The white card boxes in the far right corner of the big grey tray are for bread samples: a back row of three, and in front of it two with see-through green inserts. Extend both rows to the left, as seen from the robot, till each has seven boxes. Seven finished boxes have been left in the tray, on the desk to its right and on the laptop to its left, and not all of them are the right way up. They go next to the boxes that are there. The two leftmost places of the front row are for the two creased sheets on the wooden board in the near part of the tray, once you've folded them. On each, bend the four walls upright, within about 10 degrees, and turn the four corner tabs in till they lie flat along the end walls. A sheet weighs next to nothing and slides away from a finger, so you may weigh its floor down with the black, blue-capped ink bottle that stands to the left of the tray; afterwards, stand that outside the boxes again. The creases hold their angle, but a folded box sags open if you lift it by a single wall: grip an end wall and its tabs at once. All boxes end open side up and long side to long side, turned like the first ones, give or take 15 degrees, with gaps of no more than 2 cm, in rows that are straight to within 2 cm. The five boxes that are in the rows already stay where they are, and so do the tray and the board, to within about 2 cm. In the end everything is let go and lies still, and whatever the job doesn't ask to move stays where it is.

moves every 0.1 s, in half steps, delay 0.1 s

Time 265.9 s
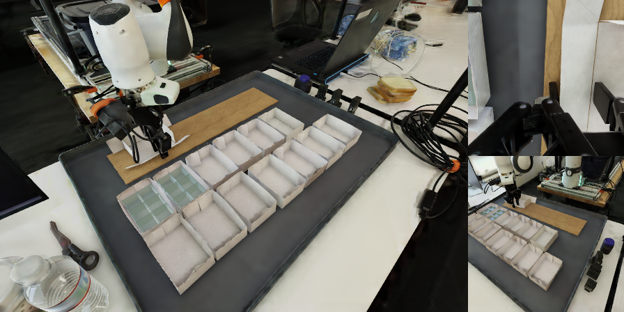C546 R446614367503600497431504573034e429459439

R483476507494498495481
R477478514494498495488
R481492515496498496489
R484496512496498496494
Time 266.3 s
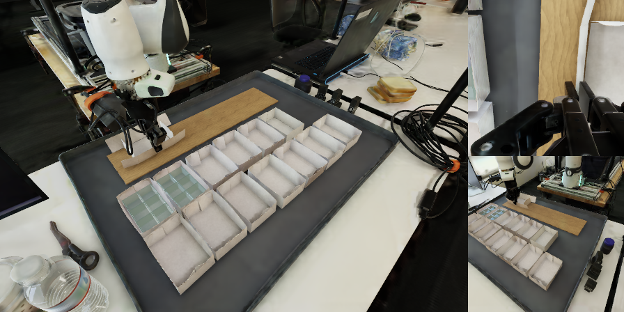C546 R444610368504600496432506573009e427457442

R492500506496498496492
hold
hold
R500502497
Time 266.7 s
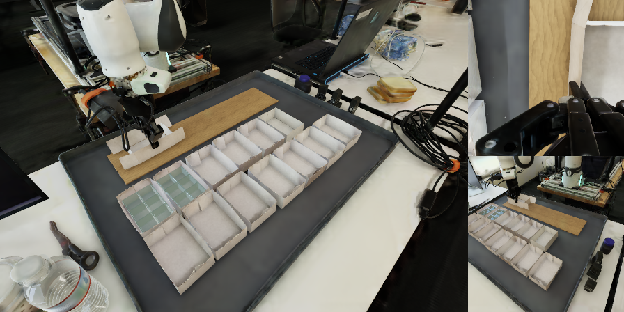C546 R443610369505600496432506573002e426456443

R500502497
hold
hold
hold
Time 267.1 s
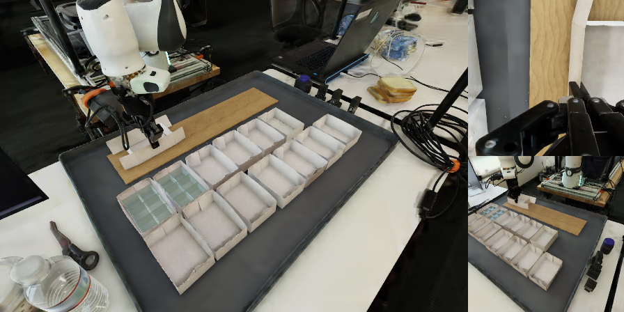C546 R443610369506600495431508572002e426456443

hold
hold
R508502488
R517502478
R529502464
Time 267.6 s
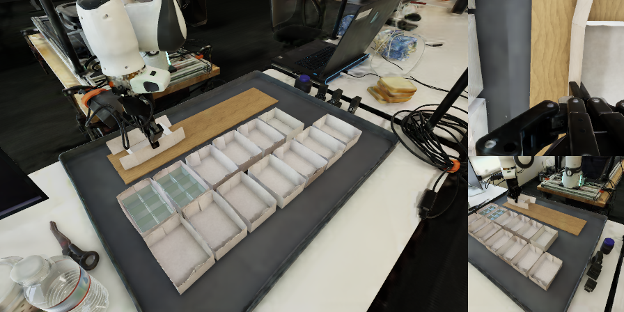C546 R443610369506600494431509572002e426456443

R537502453
R533506460
R525510472
R516512485506502503524
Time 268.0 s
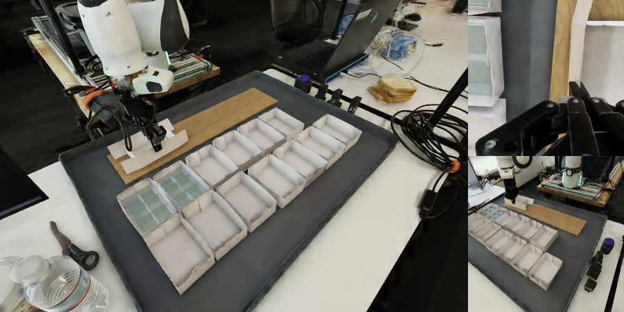C546 R446608364507599491430511571002e427457442

R511512491507502504524
R508510494507502504521
R508508497507502504512
R505508497507502504500
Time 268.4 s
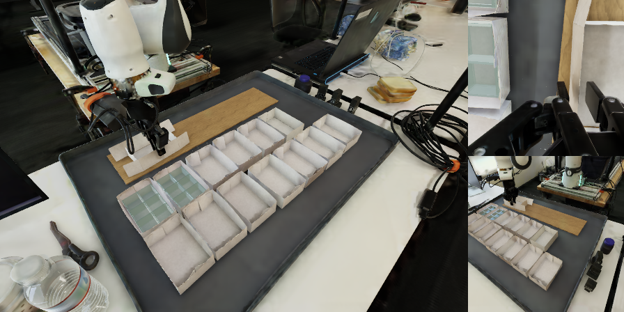C546 R447609363507599491430511571025e427457441

R505508497507502504500
R504506496504502504500
R501506496
R500504497
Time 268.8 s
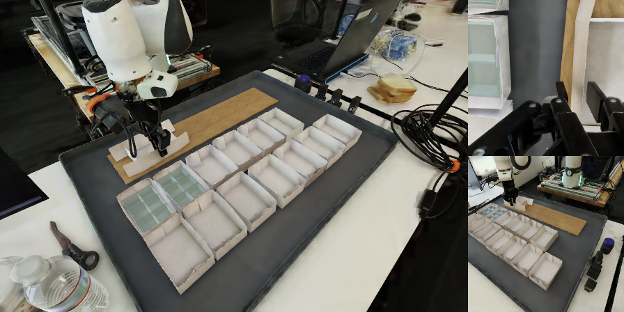C546 R448609363506600494431509572026e428458440

hold
hold
hold
R499484501
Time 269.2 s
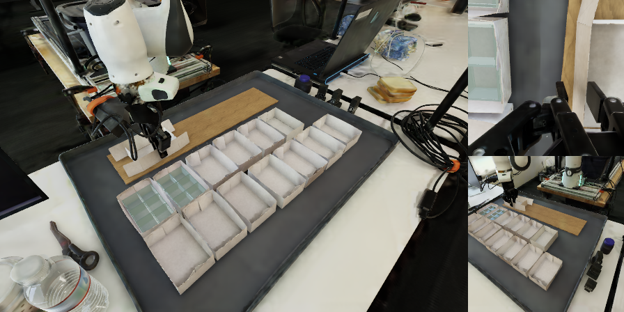C546 R448610363505600494431508572026e429458440

R499470501
R499446504
R498426509
R482432529503500503500
R463446550504500504500
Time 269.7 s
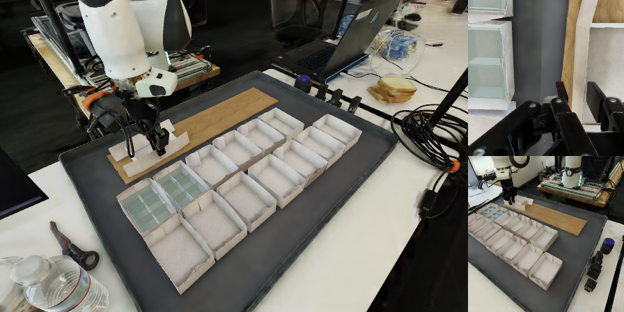C546 R448606362504600495431507572026e428457442

R434466583510500509516
R414480608513500512516
R419486605512500511524
R434484594510500507514
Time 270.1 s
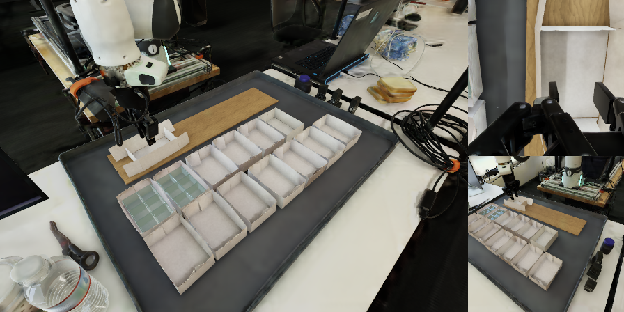C546 R438602370498600501431498572041e425453448

R464482567506500503513
R485482543503500500505
R497484527
R502486518
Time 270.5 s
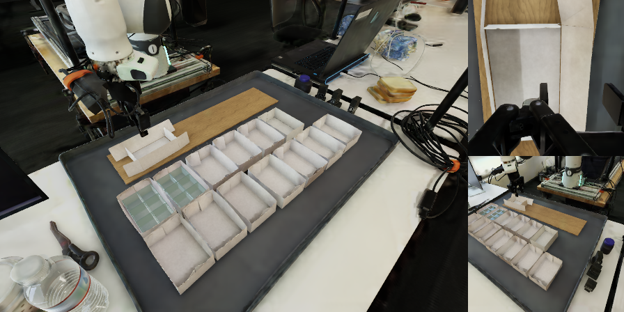C546 R431602378495600505431493572055e422451452

R502488515
R502488515
R504488514
R503490511
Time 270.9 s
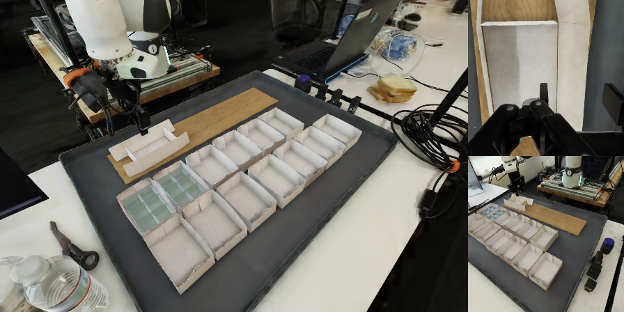C546 R431601379495600505431493572055e422450453

R503492505
R501498501
hold
R500504497
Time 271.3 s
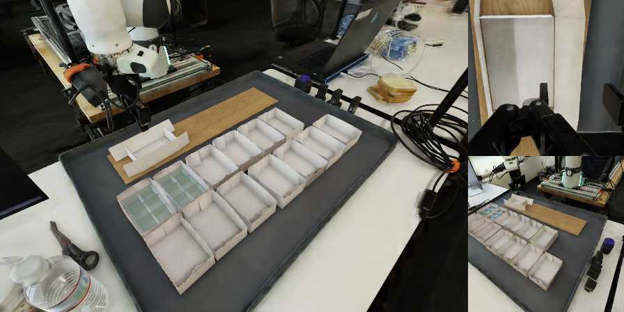C546 R431600380496600504431494572055e421449455

R500504497
R498504496
R498504496
R498504496
R498504496
R498504496
R498504496
R498504496
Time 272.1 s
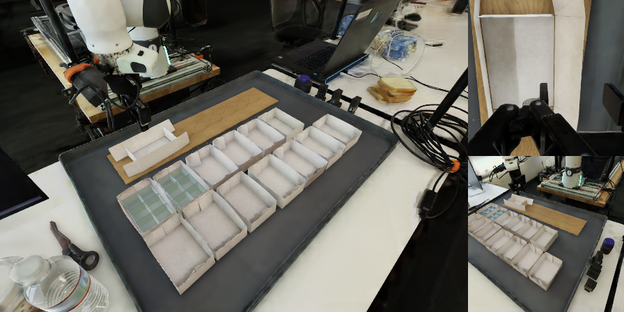C546 R432600381496600505431494572055e421449455

R500504497
R501504496
R501502496
R501502496
R500500494
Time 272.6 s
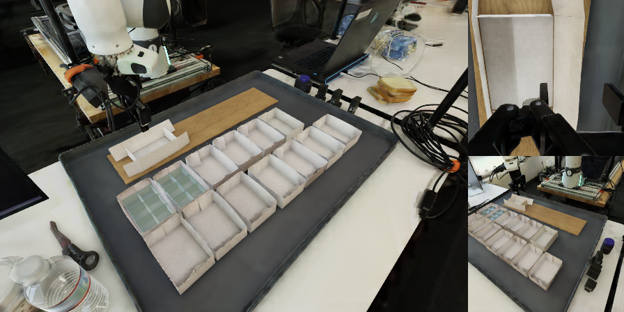C546 R431600381496600505431494572055e421449455

R501500496
hold
hold
hold
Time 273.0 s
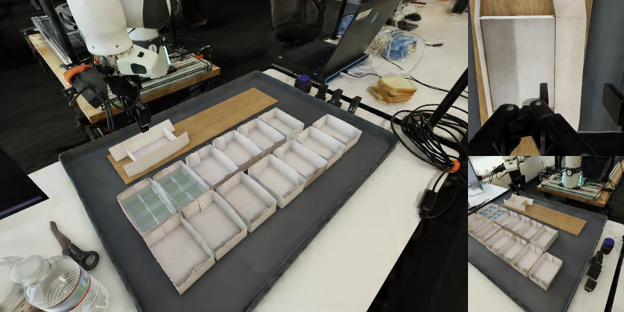C546 R431600380496600505431494572055e421449454

hold
R499514499
R499530499
R499554499499498499500
R499572499
R497578500
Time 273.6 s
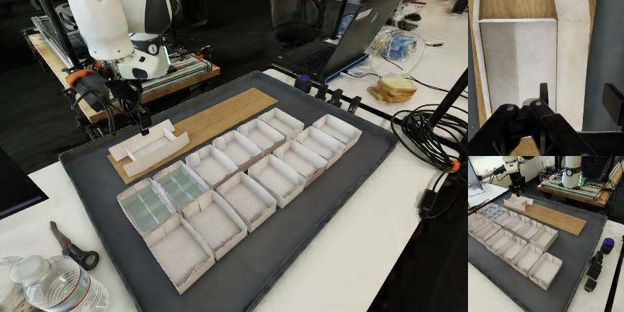C546 R431604380496600504431494572055e422451452

R497574500501496499500
R497556497
R500538494
R500516494
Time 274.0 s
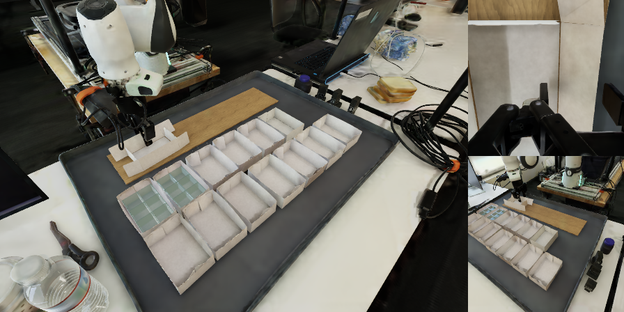C546 R431614380495600504430494571055e425455444

R499502499
R497494500500498497484
R496492504500498497484
R499488501503500500470
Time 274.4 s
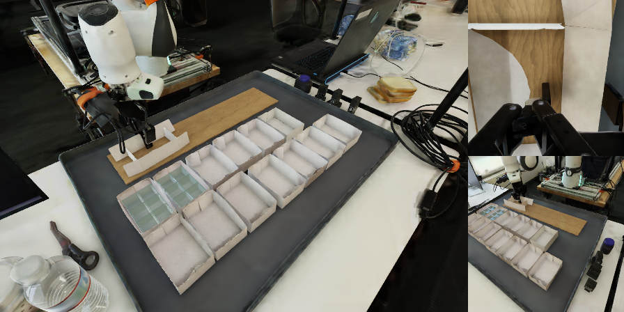C546 R431616379495600504430494571047e426456442

R500482506506500503481
R508478497512500508471
R515472492516500512480
R515474492512500511480
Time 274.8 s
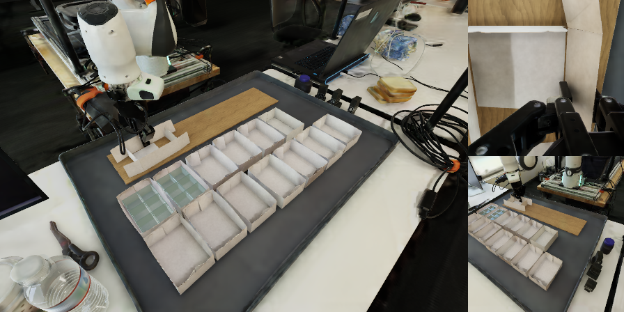C546 R431614378494600506430492570015e426456442

R510480495509500508490
R502490504506500505491
R495494509506500505500
R493496510504500504500
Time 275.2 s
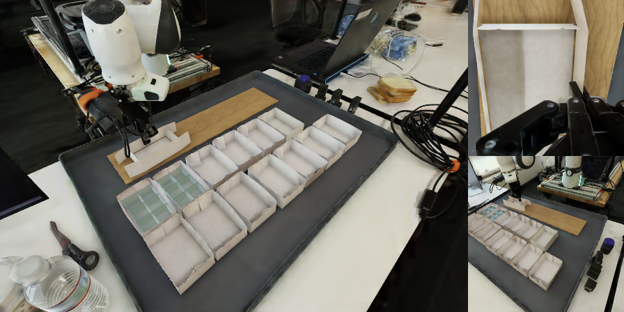C546 R434612376491599508429488570002e427456442

R493496510504502504500
R496494507
R499494504
R501496501
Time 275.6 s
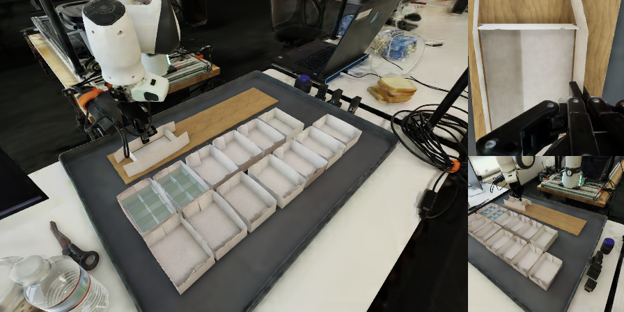C546 R433612377490599510430486570002e428456443

R501496501
R501496501500500500524
R500496500500500500524
R500498500500500500521
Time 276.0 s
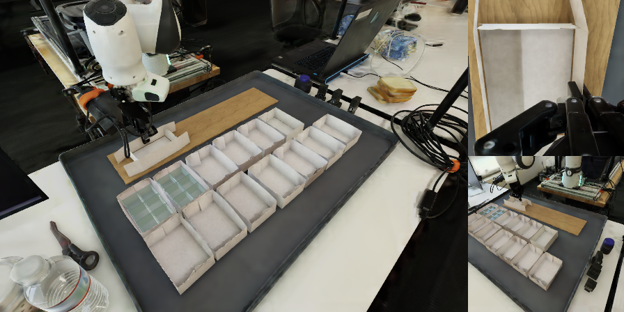C546 R433612378489599510430485570009e428456443

R500498500501500499512
hold
hold
hold
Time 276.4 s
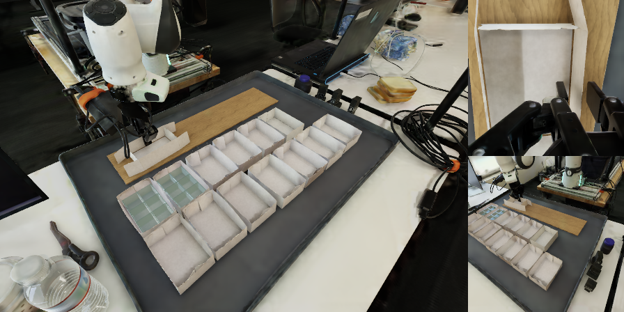C546 R433612378489599510430485570026e428456443

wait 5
R501484501
R501470501
R503444500
R501424501
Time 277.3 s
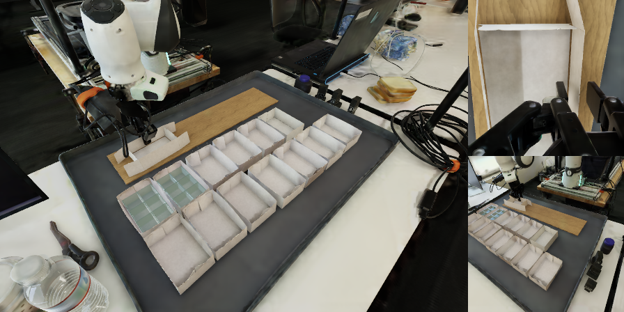C546 R433610378490599511431485570026e427455444

R498432490496512499500
R495448482492524500500
R492472461487552502515
R491492444487574502515
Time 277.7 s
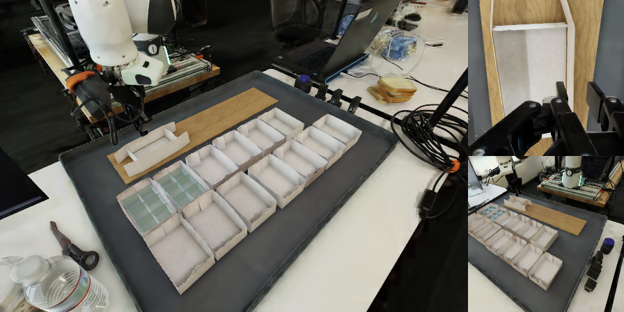C546 R433600375492599510436488575028e424452450

R493504424486596501525
R495510407484610499516
R493518400484614499527
R494524396486614498518
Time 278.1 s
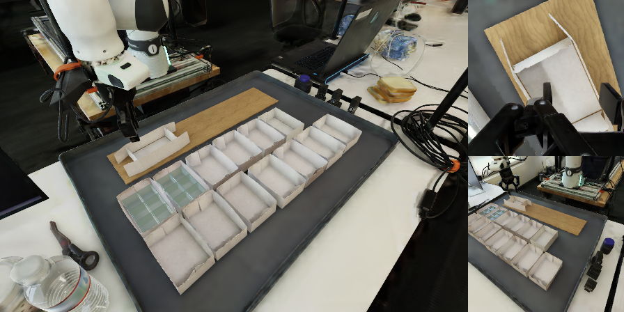C546 R432597366497600506477493597054e424452449

R495526410487594499518
R496526424489574501509
R497526446492548503508
R499524462495528503500
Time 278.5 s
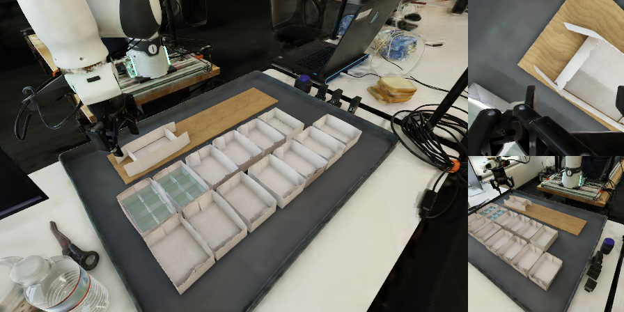C546 R432597356501600503522497598077e426455444

R501522474495516503500
R502520480495510503500
R499520483496506504500
R498520485495504506500
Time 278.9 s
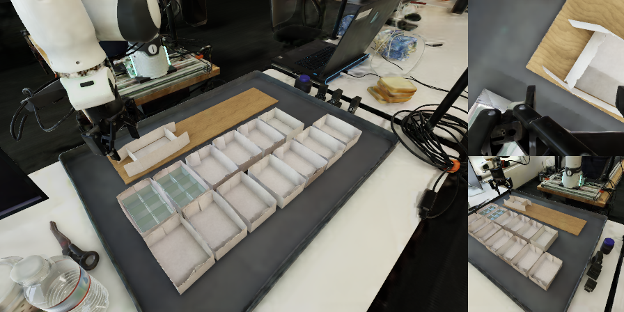C546 R432598354502600502529497596077e427456442

R499518486496504504500
R500514492
R500508494
hold
